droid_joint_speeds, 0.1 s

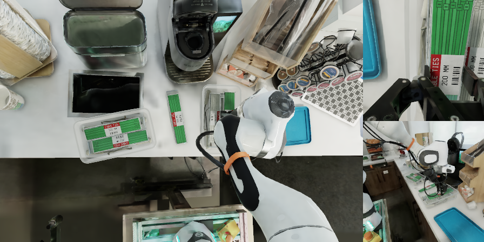R joints -12 5 -1 -131 -2 137 -10, 509 -123 75, -1 -2 -100, 5 100 -2, 48. Camera 447 205 891, 6 -16 -98, -2 -99 16

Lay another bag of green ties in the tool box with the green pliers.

[0.00, 0.05, 0.00, 0.00, 0.00, 0.04, 0.00, 0.91]
